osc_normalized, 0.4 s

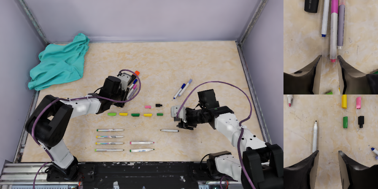R 208 -163 75, 16 75 -64, 97 -1 22, 38. L 351 96 30, 61 -33 -72, -47 -88 0, 27. Camera -156 -26 969, 49 2 -87, 0 -100 -3

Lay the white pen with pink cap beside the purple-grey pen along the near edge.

[0.000, 0.000, 0.000, 0.000, 0.000, 0.000, 0.11, 0.003, -0.002, -0.019, 0.001, -0.006, -0.001, 0.39]
